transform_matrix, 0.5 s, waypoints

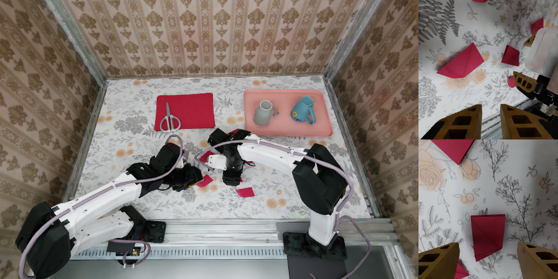R 226 -21 38, 1 1 -100, 100 -6 1, 53. L 174 100 88, 22 -61 -76, 28 -71 65, 14. Camera -93 20 851, 49 6 -87, 8 -100 -2
right matrix: 0.064 0.998 0.006 0.226 0.998 -0.064 0.006 -0.021 0.006 0.005 -1.000 0.038; gripper: 0.053
left matrix: 0.935 0.277 0.223 0.174 0.355 -0.705 -0.614 0.100 -0.013 0.653 -0.757 0.088; gripper: 0.014

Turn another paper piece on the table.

right matrix: 0.049 0.999 -0.006 0.224 0.999 -0.049 -0.010 -0.023 -0.010 -0.006 -1.000 0.014; gripper: 0.054
left matrix: 0.935 0.276 0.223 0.174 0.355 -0.705 -0.614 0.100 -0.013 0.653 -0.757 0.089; gripper: 0.015
